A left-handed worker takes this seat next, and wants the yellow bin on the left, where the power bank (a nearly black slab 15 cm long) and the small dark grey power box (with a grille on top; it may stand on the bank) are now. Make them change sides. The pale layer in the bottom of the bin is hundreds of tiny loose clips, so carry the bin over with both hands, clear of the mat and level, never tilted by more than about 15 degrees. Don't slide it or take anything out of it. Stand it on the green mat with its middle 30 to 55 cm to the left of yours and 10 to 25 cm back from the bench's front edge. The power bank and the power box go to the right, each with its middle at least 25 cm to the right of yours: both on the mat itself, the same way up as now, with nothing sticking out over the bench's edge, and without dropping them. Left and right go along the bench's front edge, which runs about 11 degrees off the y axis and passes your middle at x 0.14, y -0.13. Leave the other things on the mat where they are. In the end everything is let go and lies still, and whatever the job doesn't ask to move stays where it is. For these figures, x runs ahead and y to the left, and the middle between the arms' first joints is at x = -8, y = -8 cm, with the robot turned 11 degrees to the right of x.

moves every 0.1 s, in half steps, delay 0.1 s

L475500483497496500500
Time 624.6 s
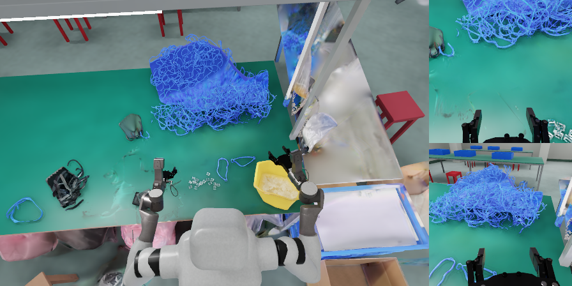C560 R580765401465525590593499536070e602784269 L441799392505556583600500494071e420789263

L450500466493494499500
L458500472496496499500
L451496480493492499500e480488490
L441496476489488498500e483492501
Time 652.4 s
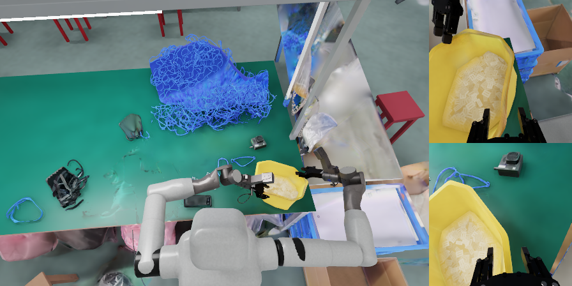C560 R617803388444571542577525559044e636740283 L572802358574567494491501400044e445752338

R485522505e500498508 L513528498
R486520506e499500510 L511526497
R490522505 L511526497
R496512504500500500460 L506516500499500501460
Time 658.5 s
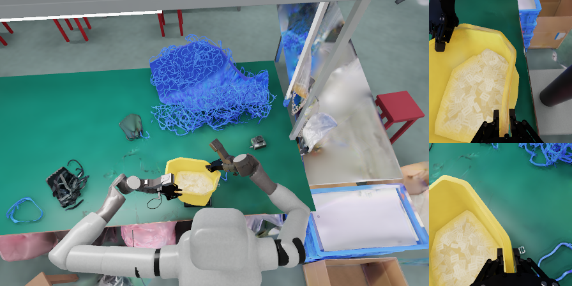C560 R493794392437572531564525572015e595770326 L462792354574567507509501400015e378728277

R423492492501492501490e471470544 L433504485497490500490
R426492492503492500490 L434504483497492500490
R423494490501492501490 L431506483497492500490
R423494490501492501490 L431506483497490500490
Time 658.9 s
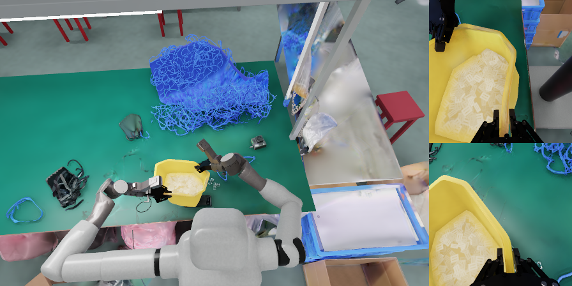C560 R479794391436572528561525575015e587767333 L449792352573567510513501401015e377724268

R423496490500492500490e459468536 L434508483497490500490
R422496491500490500490e459460539 L431508483497490500490
R426496492503490500490 L434508483497490500490
R426498489501492501490 L434512483497490500490
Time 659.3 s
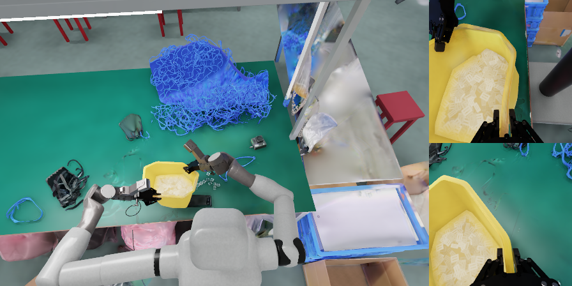C560 R464794389435572524557525578015e577763339 L436792349573567514518501402015e378721262

R424504488500492500490 L433516482497490500490
R424504488500492500490e449468524 L433516482497490500490
R424510488501492501490e451466521 L434522483497490500490e502478491
R427516491501492501490 L437526483497490500490e503480497
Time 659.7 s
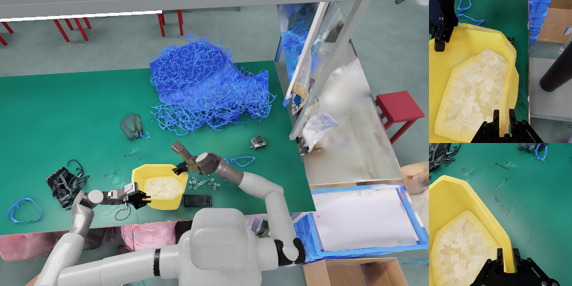C560 R450795388434572521553525581015e566760342 L424793346572567518523501403015e379719257

R429518489501492501490 L437530483497492500490
R440522489500494500490 L447534484497492500490
R456526489500494500490 L460538488497494500490
R467526492 L471536490497494500490
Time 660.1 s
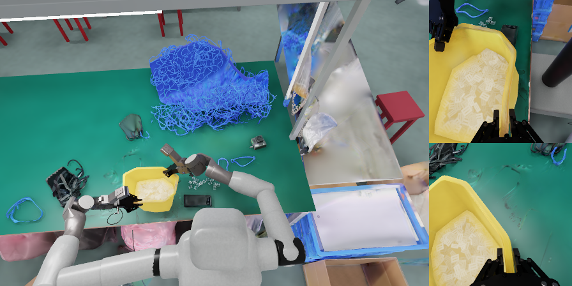C560 R438800386433572519550525583015e556757343 L414798343571567521527501404015e379717257

R476518494 L477528493
R481516494e487488505 L483526492
R486516495e493488505 L488526495
R491514498500496500490 L493524496
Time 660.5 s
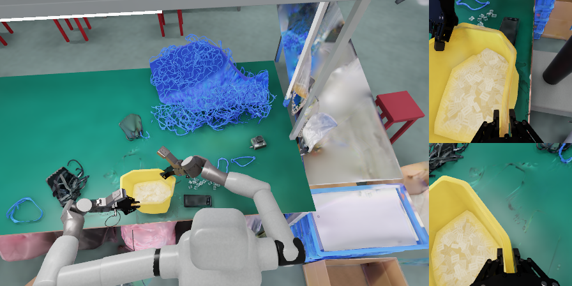C560 R434805386433572518549525583015e552756343 L410803342571567522528501404015e379717258

R493506496 L493516496
R494506497 L494516495
R494510497 L496520496
R496514496 L496522496
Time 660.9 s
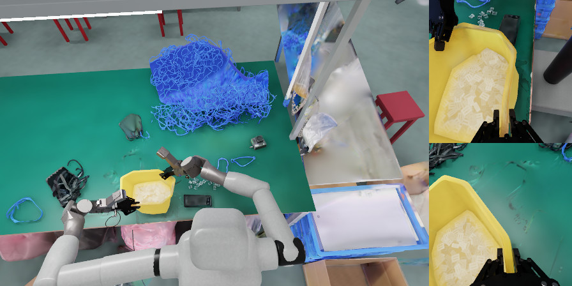C560 R433807386433572517548525584015e551755343 L409805343571567522529501404015e379718260

R496512496 L494520495
R496506496501500501529 L495514493497498500530
R496502496501500501529 L497510494497498500530
R495500493499498501524 L497508492497498500525
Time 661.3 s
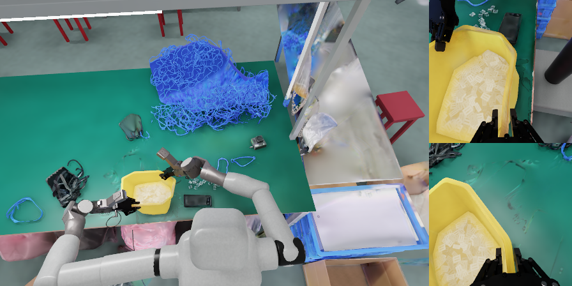C560 R433808386432571518549525584028e551755343 L409807343571567522529501404028e378719261

R498502493499498501506 L497510492497500500507
R500502494 L497510492
R500502494 L498510490
R500502497 L500508492
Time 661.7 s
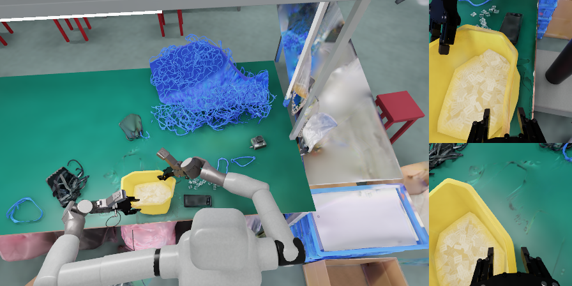C560 R432808386432571518548526584042e551755343 L409807343571567523529502404043e378719261

L500506494
L500504497
hold
hold
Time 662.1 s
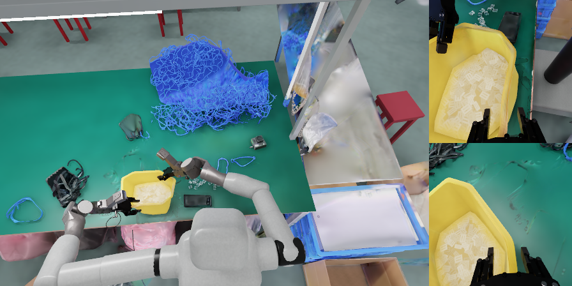C560 R432808386432571517548526584042e552755343 L409808342571567522529501404043e378719260

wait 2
R520464499 L481462494
R540428498 L464422489
R552436493506494497500 L463408499
R560468482508488494500 L476416503
R561490474508486491500 L487426502
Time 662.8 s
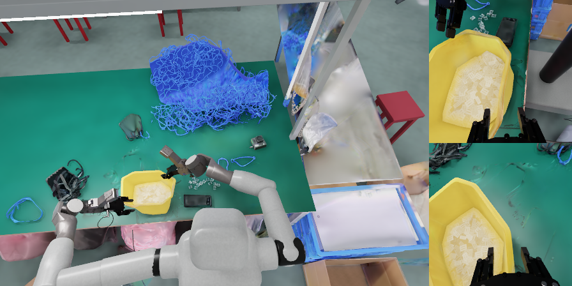C560 R440799384433572516546523586042e560754345 L404795340571567521529499404043e380715256

R561508472508486491500 L493448505
R559520467509484490500 L496470504e504482496
R558528466508484488500e553480505 L499482504e503482500
R556526465508482488527e550476505 L499492501499500501527
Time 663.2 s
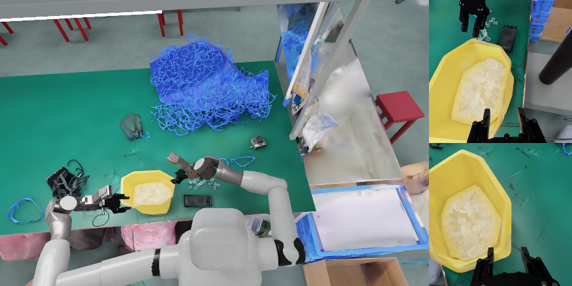C560 R452802377436576514538515591042e571753346 L402787340571567522529500404043e380713253

R559526467511482488527 L500494500500498500527
R559526467511484488518 L500496500500500500517
R559524465509484487500
R561522463509482487500
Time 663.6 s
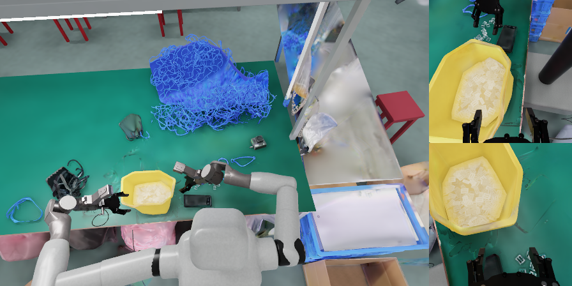C560 R464807370441580511527506596069e581749346 L402786340571567521529499404070e381712253

R558520466509482490500
R561518466509484490500 Le502486504
R562516464511484488500 Le502486504
R556514465508484488500e535466497
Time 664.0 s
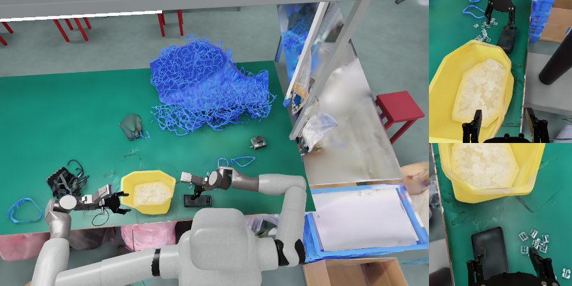C560 R476812363447584510515498599069e589745345 L403786340571567521529499404070e381711254

R534508480504490493500e520470502
R528508487505492494500
R528512485505490494500
R527514482505490494500
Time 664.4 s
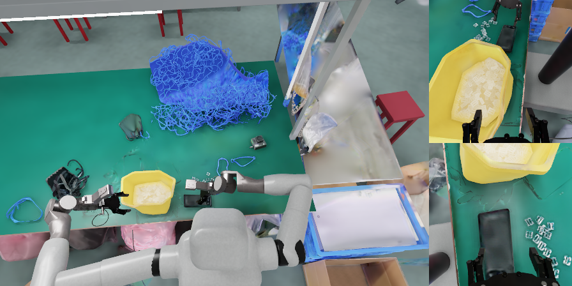C560 R484814358451586509507493600069e594741344 L402786340571567521529499404070e381710254

R522510488504494496500
R516508488503494497500
R511508494 Le502486504
R506510497501498499500 Le503484506
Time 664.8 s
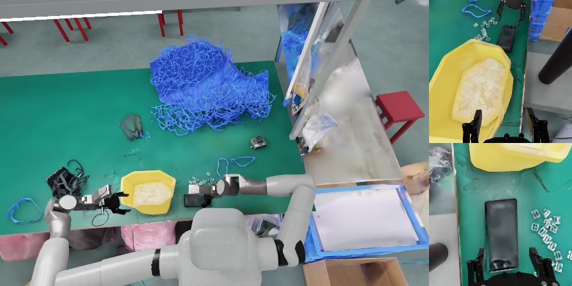C560 R488817355453588509502491600069e597740343 L402786340571567521529500404070e381710254

R504512498503498497500
R504514496
R503514494501498499500
R501510496e496492504
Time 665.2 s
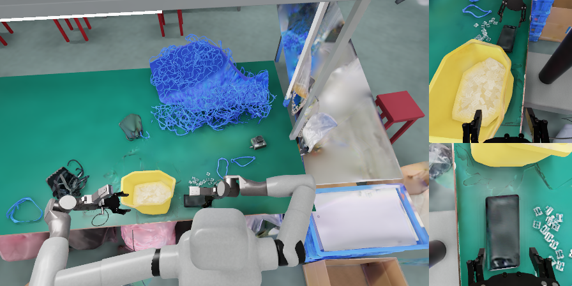C560 R489819355454588510501489599069e597740343 L402786340571567521529500404070e381709255

R500504497e496490504
hold
hold
hold
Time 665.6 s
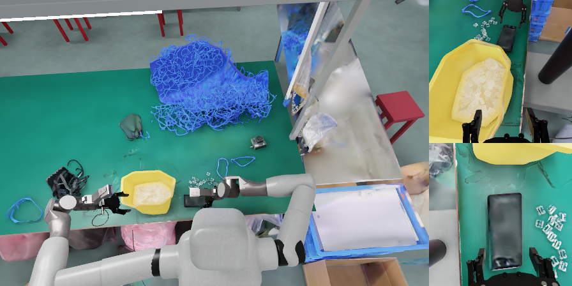C560 R489820354454588509500489599069e596739344 L402786340571567521529499404070e381708255

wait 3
R499512501
R497526503
R497536503
R494538500
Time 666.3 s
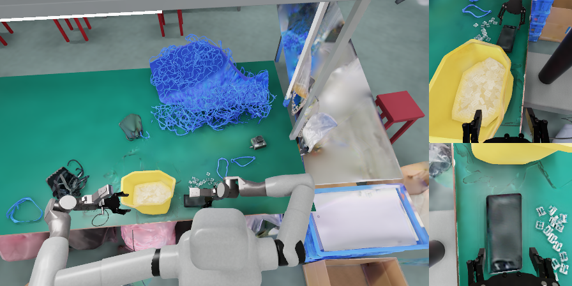C560 R488823355453588510500489599069e595740344 L402786340571567521529499404070e381708255

R494536500
R494532500
R494530500
R494528500
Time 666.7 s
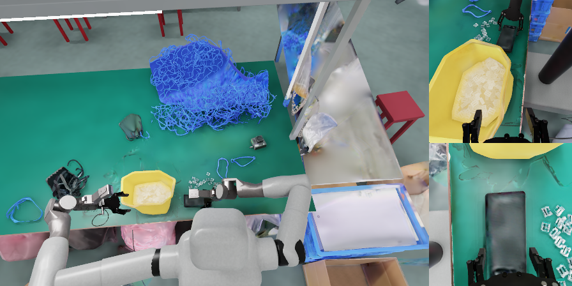C560 R487829356454588510500489599069e593743344 L402786340571567521529499404070e381708255

R497518500500500500460
R500508500500500500460
R500504500500500500460
R500504500500500500460
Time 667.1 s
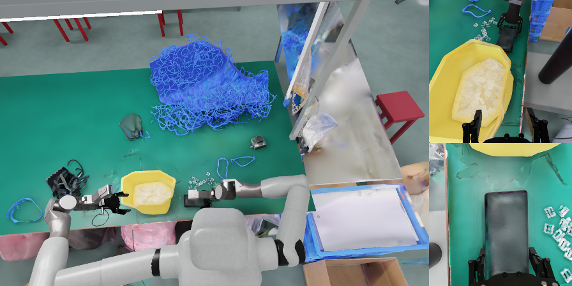C560 R486832356454588510500489599065e592744344 L402786340571567521529499404070e381708255

R500504500500500500460
R500488500
R500472500
R497450500
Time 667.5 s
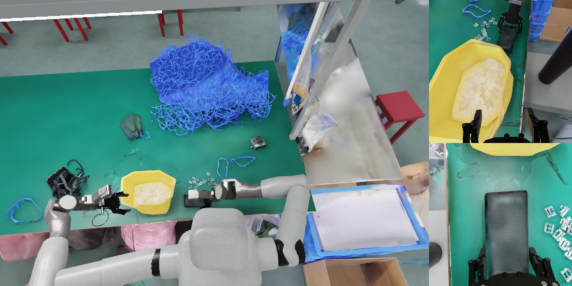C560 R487831355454588509500490599065e592744344 L402786340571567521529499404070e381708255

R493434505e515486498
R495454506e511494497
R496480504
R499494501
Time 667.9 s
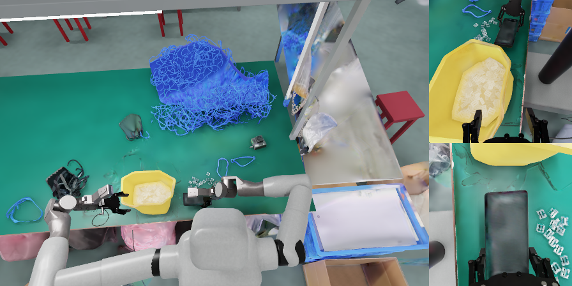C560 R487823355454588509500490599065e594742344 L402786340571567521529499404070e381708255

R496494502
R496494502
R496494502
R499496501
hold
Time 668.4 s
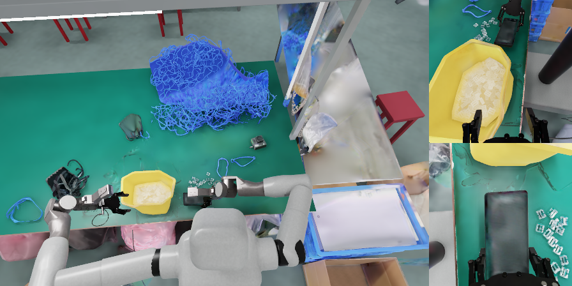C560 R487823355454588509500489599065e595741344 L402786340571567521529499404070e381708255

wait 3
R526482507500508500490
R552466515500516500490
R569474522500520500490
R570492521500520500490
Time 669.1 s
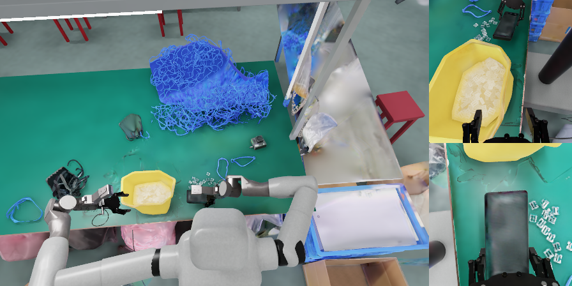C560 R493818357454588513507489599065e600740341 L402786340571567521529499404070e381708255

R572502519499522499490
R572506516499522499490
R574508516500522500490
R573508515500522500490
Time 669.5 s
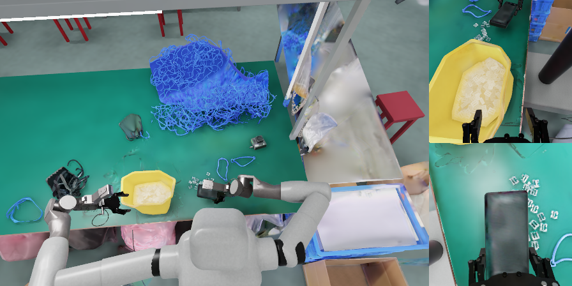C560 R507818362457588520522489597065e611739334 L402786340571567521529499404070e381708255

R572508516497522500490
R572506516497522500490
R573508518500522500490
R573506518500520500490
